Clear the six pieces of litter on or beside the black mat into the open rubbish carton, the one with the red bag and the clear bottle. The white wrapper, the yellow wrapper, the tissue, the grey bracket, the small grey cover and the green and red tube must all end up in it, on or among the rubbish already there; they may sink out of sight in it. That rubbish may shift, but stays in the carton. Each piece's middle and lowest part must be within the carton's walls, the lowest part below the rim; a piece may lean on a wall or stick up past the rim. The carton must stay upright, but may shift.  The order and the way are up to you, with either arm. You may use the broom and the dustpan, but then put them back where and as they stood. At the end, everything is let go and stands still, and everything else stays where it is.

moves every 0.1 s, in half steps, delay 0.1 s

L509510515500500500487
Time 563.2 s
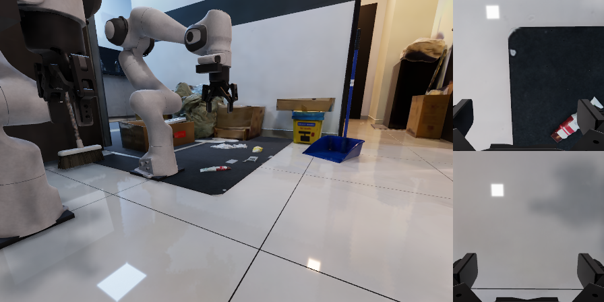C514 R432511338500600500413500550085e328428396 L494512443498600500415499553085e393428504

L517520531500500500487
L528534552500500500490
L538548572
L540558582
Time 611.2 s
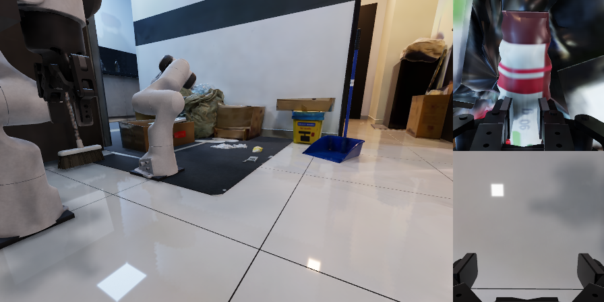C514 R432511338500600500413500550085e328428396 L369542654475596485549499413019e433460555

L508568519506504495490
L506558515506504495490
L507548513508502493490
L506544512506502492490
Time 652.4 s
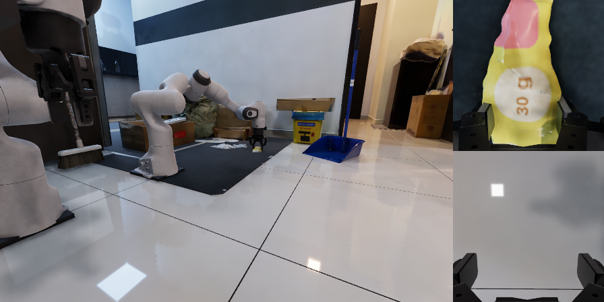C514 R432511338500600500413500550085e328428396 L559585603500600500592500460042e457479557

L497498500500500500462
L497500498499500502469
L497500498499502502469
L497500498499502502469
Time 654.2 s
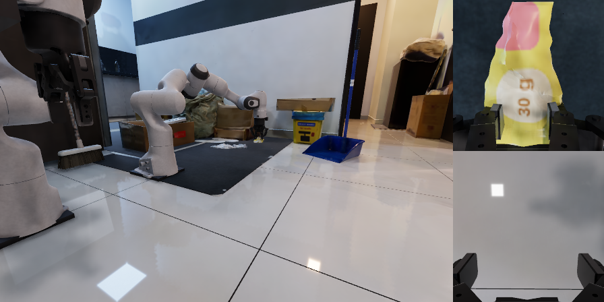C514 R432511338500600500413500550085e328428396 L560568604499600502592501460031e456472555

L488494486
L490494487
L490494487
L490492490
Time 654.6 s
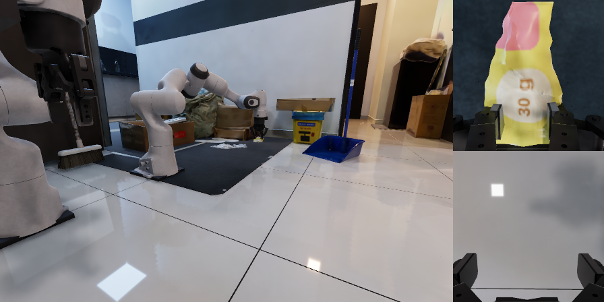C514 R432511338500600500413500550085e328428396 L559567604499600501592501460031e455472554

L493492492
L495490496
L500492497
L501494498
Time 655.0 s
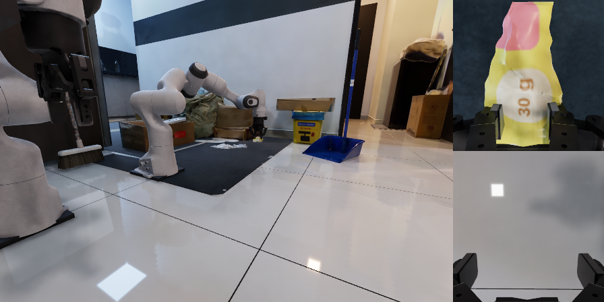C514 R432511338500600500413500550085e328428396 L558567603500600499591500459031e454471555

hold
hold
L502504501
L502504504
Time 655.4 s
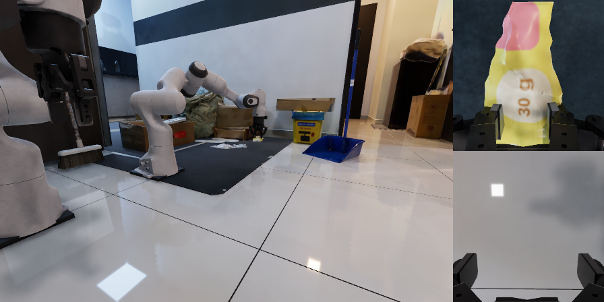C514 R432511338500600500413500550085e328428396 L558566603499600499591500459031e454470554

L502504504
L502504504
L502504504
L503504502
L503504502
L503504502
L503504502
L502504501
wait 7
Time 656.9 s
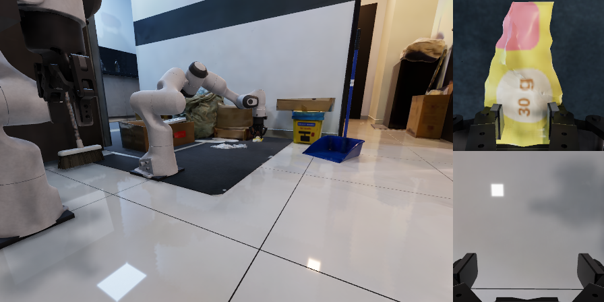C514 R432511338500600500413500550085e328428396 L558567603500600499591500459031e453470555

hold
L482486504
L461472508500498500490
L429452513500492500490
L402434513500488500490
L373414513502486501490
L356404510503482502490
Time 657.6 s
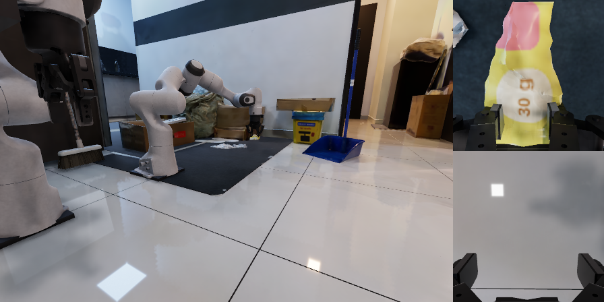C514 R432511338500600500413500550085e328428396 L551562606501600499593499463031e447466555

L345400507503482502490
L342400502502480504490
L340404501504480505490
L342406499504482505490
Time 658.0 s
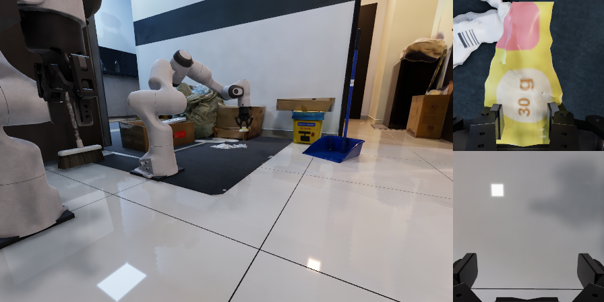C514 R432511338500600500413500550085e328428396 L531548611502600498596497472031e431454551

L360418495504484505490
L378430494504488505490
L392442492504492505490
L401450491504494505490
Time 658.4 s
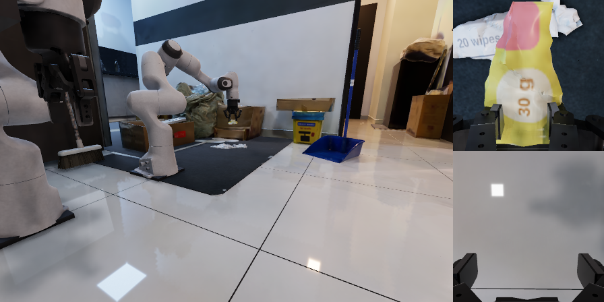C514 R432511338500600500413500550085e328428396 L512536614502600499599498483031e419443543

L401456494502494504490
L398460497502492504490
L396468501502492504490
L395474502502492504490
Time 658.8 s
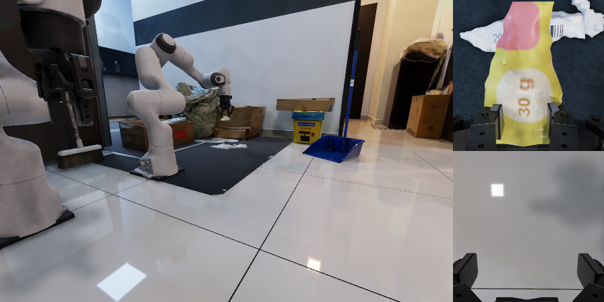C514 R432511338500600500413500550085e328428396 L499530615502600499599498489031e413438536

L396482501502492504490
L396488501502492504490
L398492502502492504490
L398494502502492504490
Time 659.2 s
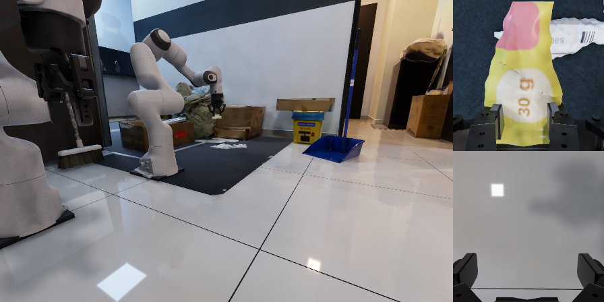C514 R432511338500600500413500550085e328428396 L484528617502600499600498497031e407434529

L400496501502492504490
L400496501502492504490
L402496503501492506490
L402496503501492506490
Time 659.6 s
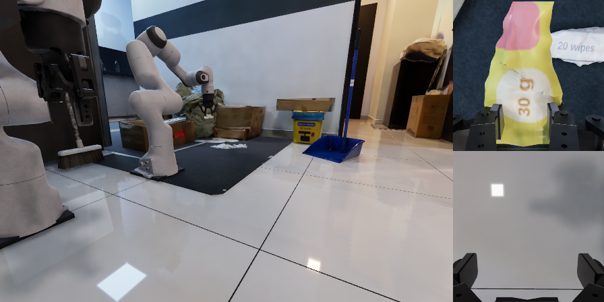C514 R432511338500600500413500550085e328428396 L469528620502600499600498504031e403432524

L404496504502492504490
L404494504502492504490
L402494505502492504490
L402494505502492504490
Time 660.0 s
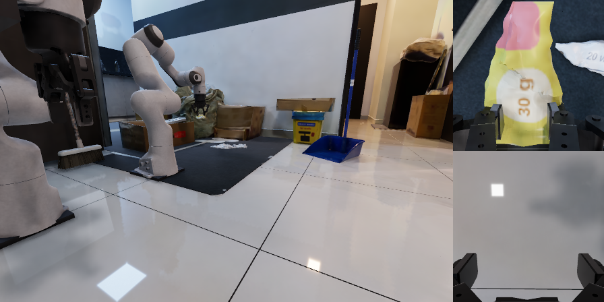C514 R432511338500600500413500550085e328428396 L454528622502600499599498511031e399431520

L405496505502492504490
L405496505502492504490
L406496503502492504490
L407494506500492503490
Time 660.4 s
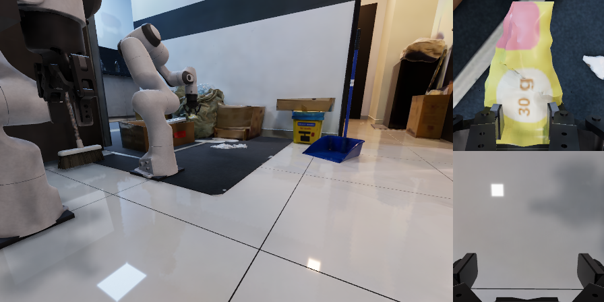C514 R432511338500600500413500550085e328428396 L439528624502600500598498518031e396431517

L405496508499492504490
L404496509499492504490
L402492513499492504490
L401488514502492504490
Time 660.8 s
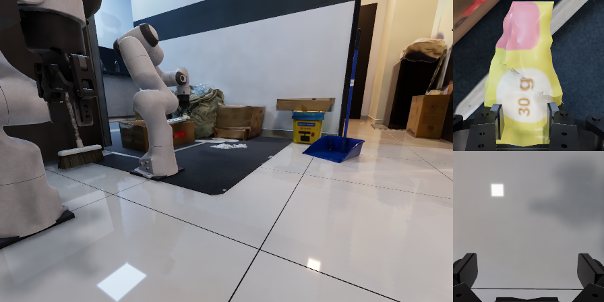C514 R432511338500600500413500550085e328428396 L425529626502600500597499525031e393431515

L399486516500492503490
L399486516500492503490
L401488517500492503490
L402488515499492502490
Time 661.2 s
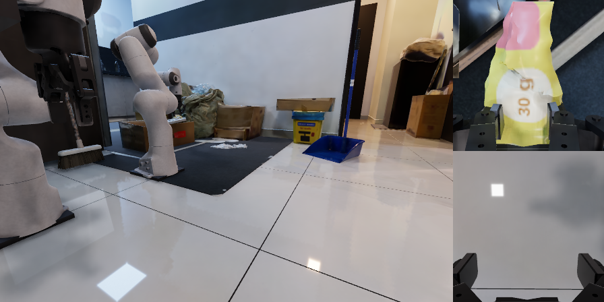C514 R432511338500600500413500550085e328428396 L410528628501600501595499532031e391432514

L404490517499492502490
L404490517499492502490
L402492515497492500490
L402492515496494502490
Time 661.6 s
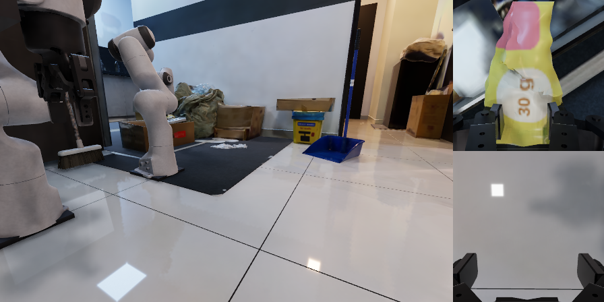C514 R432511338500600500413500550085e328428396 L395528631501600502592499540031e389433514

L402494515496494502490
L403494518494494501490
L404502519494494501490
L406510521496496499490
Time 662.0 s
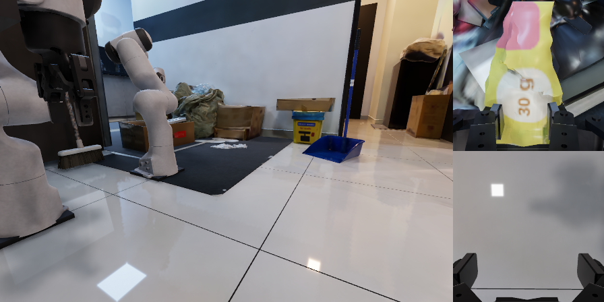C514 R432511338500600500413500550085e328428396 L380528632500600502589499546031e384435515

L417530519
L425548518
L446570514494504501490
L463584515497506500490
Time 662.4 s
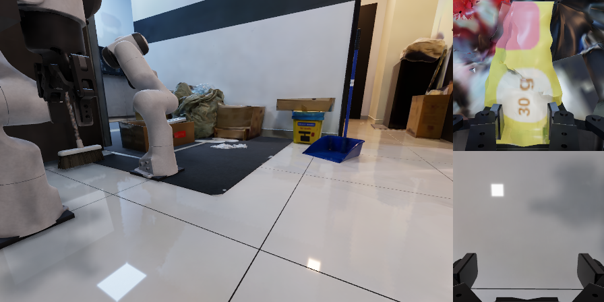C514 R432511338500600500413500550085e328428396 L368532634500600501587499550031e379440517

L483592515497506500490
L492596514
L497590513
L497580510
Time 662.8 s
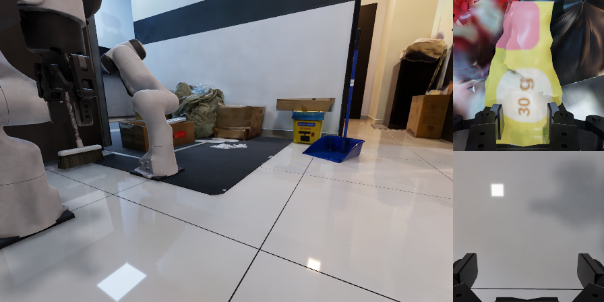C514 R432511338500600500413500550085e328428396 L364546634501600500588499548031e374446521

L498566509
L498542506
L496534505
L496528505
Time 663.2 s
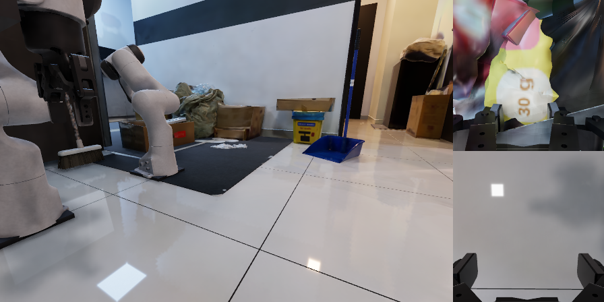C514 R432511338500600500413500550085e328428396 L365556635502600499588498548031e371451524

L495526504
L498526503
L498524503
L498524503
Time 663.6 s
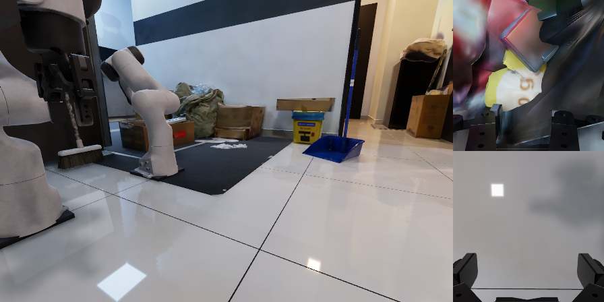C514 R432511338500600500413500550085e328428396 L365560635502600500588498548031e371453525

L498522503
L496522502
L496516502
L496512502
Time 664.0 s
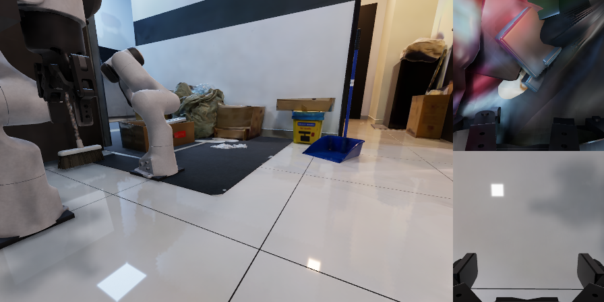C514 R432511338500600500413500550085e328428396 L365563635502600500588498548031e370454525

L496506502501500506540
L498504503501500506540
L499502502501500506540
L499502502501502506540
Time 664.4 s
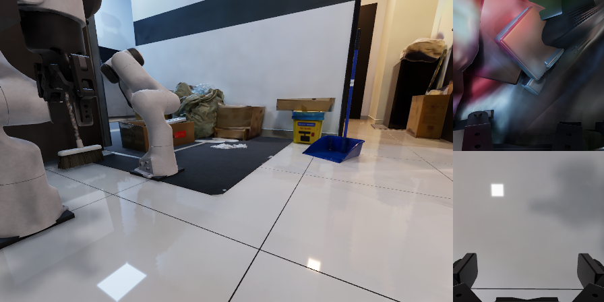C514 R432511338500600500413500550085e328428396 L364564635502600500588498548043e370454526

L498502499500502503534
L498500499500500503525
L498500499500500500517
L498500499500500500509
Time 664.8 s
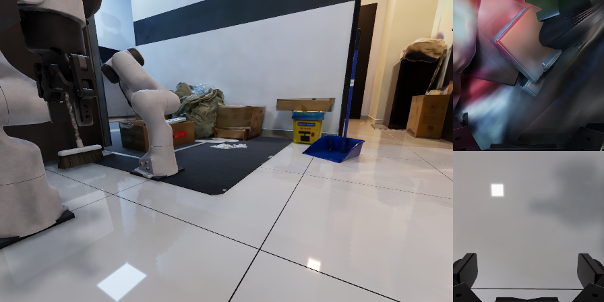C514 R432511338500600500413500550085e328428396 L364564636500600500588500547076e370454526

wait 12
L498478499
L498458499
L498426499
L501400498
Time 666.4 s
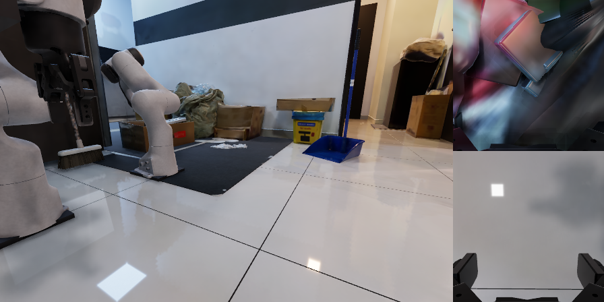C514 R432511338500600500413500550085e328428396 L364563636500600501588500548080e370454525

L506370492
L509350489
L538346487496512499500
L567350486494522501500
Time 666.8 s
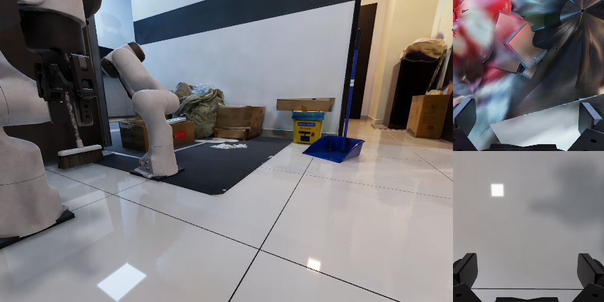C514 R432511338500600500413500550085e328428396 L365546637500600502588499548080e373448522

L589388483494534501500
L599424480493540499500
L600462476494544498500
L598486475494544498500
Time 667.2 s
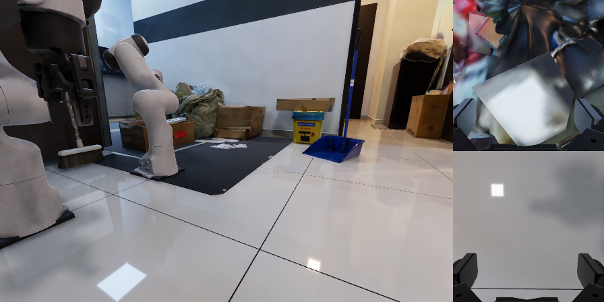C514 R432511338500600500413500550085e328428396 L377530638498600503594501534080e380441519

L596496473495546496500
L595496475495546496500
L594494479497546498500
L593492481498546499500
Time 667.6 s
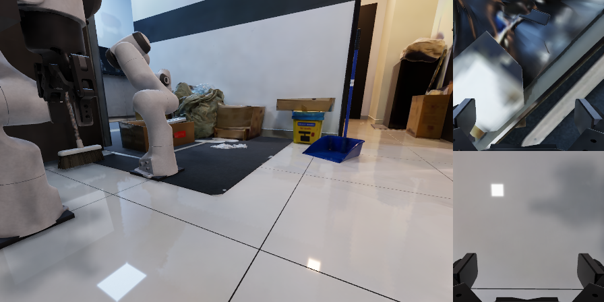C514 R432511338500600500413500550085e328428396 L392529636500600501599500513080e382439519

L593492484497546500500
L594494487499546502500
L593498491499548502500
L592500493500548503500
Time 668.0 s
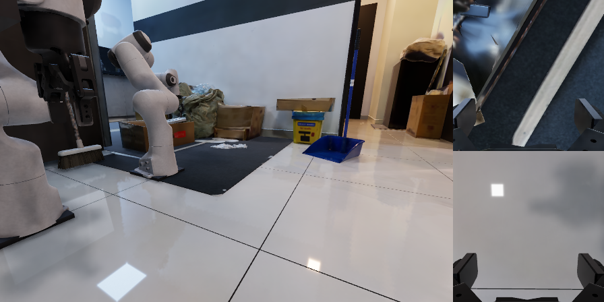C514 R432511338500600500413500550085e328428396 L407530634501600500600499491080e384438519

L590506494500548503500
L592510495502546501500
L592516498500546500500
L594520499501546498500
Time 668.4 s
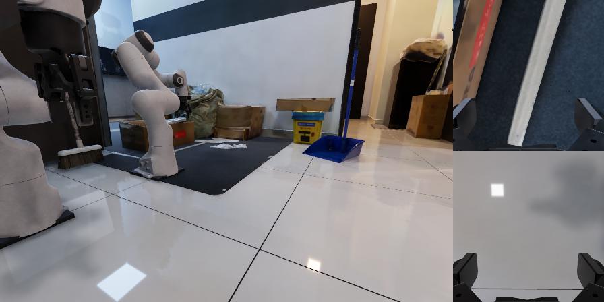C514 R432511338500600500413500550085e328428396 L421531632499600500595501470080e386438522

L596526501500546497500
L594530502501546496500
L593534504501546496500
L590536504501544496500
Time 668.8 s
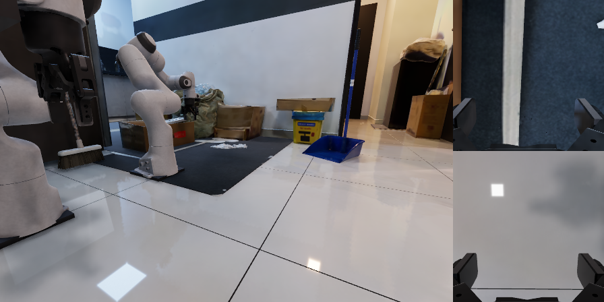C514 R432511338500600500413500550085e328428396 L435535631498600500586501450080e388440526

L589540506500544497500
L589540506500544497500
L591540507498544496500
L591540507498544496500
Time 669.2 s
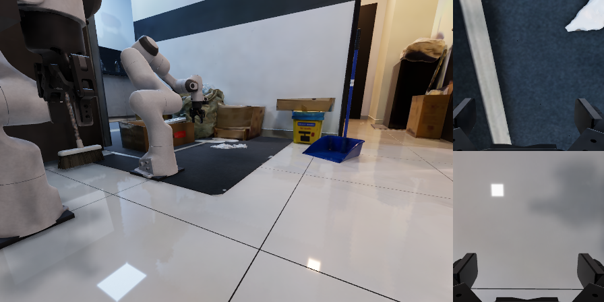C514 R432511338500600500413500550085e328428396 L449541630498600500574501433080e390443532

L591538510500542497500
L590536514500542497500
L591536517500542497500
L591536517498542496500
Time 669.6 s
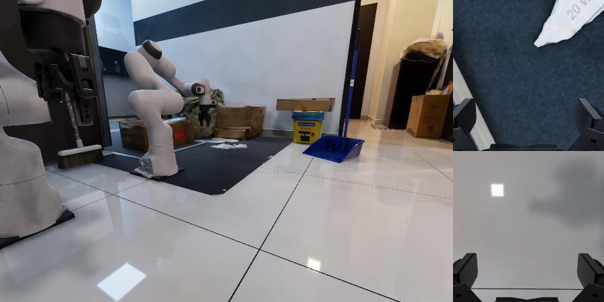C514 R432511338500600500413500550085e328428396 L463547628498600500558501419080e393447539

L591536517498542496500
L591538517498542496500
L591540517498542496500
L591540517498542496500
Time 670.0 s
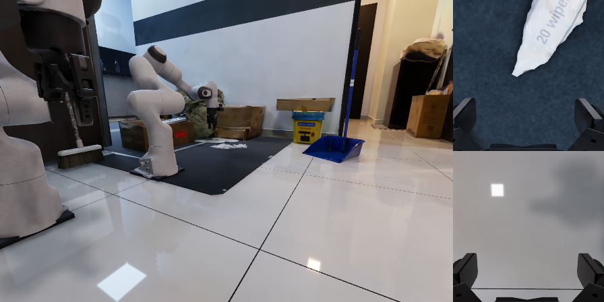C514 R432511338500600500413500550085e328428396 L476552628499600500541501409080e398452545

L591542517498542496500
L591546517498542499500
L585552518498540499500
L582556518498538499500
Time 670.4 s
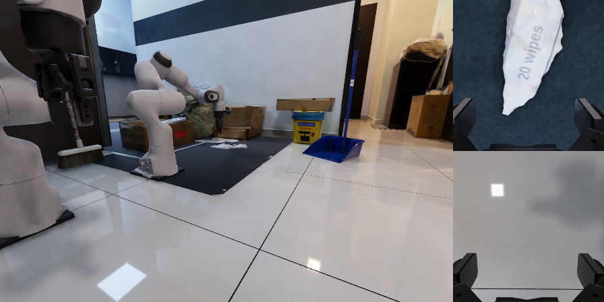C514 R432511338500600500413500550085e328428396 L490558627499600501521501402080e404458552

L558544517497526498500
L547544518497518498500
L535544520497510498500
L531544522498508499500
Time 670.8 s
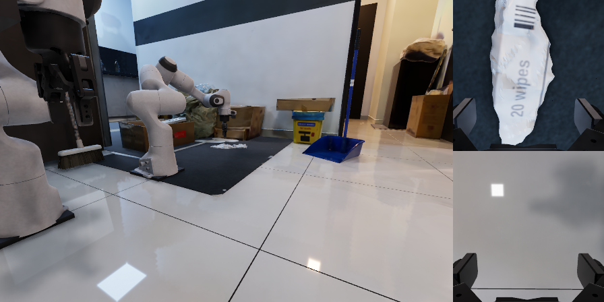C514 R432511338500600500413500550085e328428396 L499565626500600500508501400080e410464557

L530538520
L527534518
L521530519
L517528518
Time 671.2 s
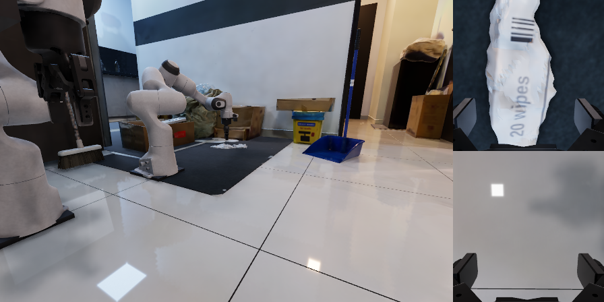C514 R432511338500600500413500550085e328428396 L502570627500600500506500400080e412467559

L514526518
L512524517
L512524517
L512524517
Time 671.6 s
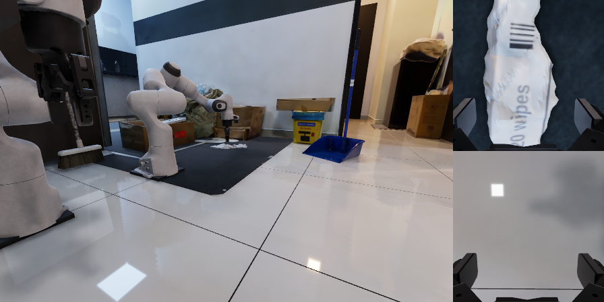C514 R432511338500600500413500550085e328428396 L504574627500600500505500400080e414469560

L511520516
L511514516
L508510516
L506506515
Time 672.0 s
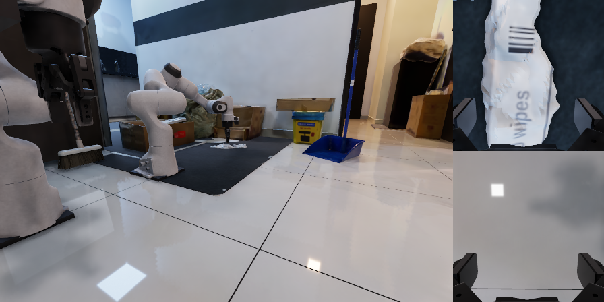C514 R432511338500600500413500550085e328428396 L504576627500600500505500400080e414471561

L506506515
L506506515
L505506514
L504504508
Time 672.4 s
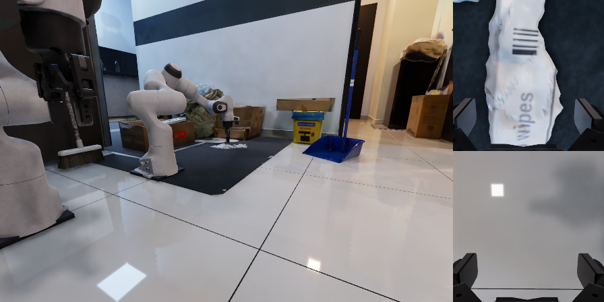C514 R432511338500600500413500550085e328428396 L505576628500600500505500400080e415471561

L502504504
hold
hold
L496498499
